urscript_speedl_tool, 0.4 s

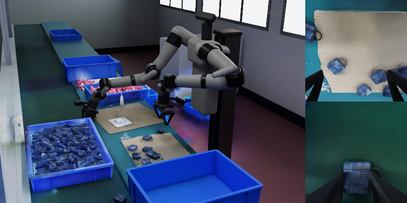R -395 822 1911, -43 87 -25, -50 0 87, 34. L 53 692 1631, -1 100 -1, 35 -1 -94, 89. Camera 841, 0 34 94, 100 0 0

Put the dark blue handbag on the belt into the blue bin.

speedl(in_tool([0.061, -0.015, -0.105, -0.01, 0.01, 0.00]), a=5) # right
rq_move(184) # right
speedl(in_tool([0.000, 0.000, 0.000, 0.00, 0.00, 0.00]), a=5) # left
rq_move(2) # left
